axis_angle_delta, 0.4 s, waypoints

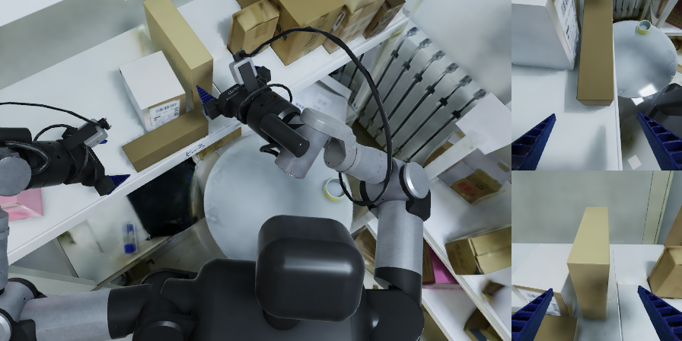R 493 162 707, 68 69 -24, 70 -71 -7, 103. L 314 392 613, 45 -43 -78, -76 -65 -9, 102. Camera 6 57 1416, 35 1 -94, 6 -100 2

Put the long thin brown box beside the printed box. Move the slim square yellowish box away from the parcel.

right position: 0.2 1.2 1.4; rotation: -0.02 0.00 -1.00 3.0
left position: 0.6 -1.0 1.7; rotation: -0.56 -0.59 -0.57 1.8; gripper: 10.3
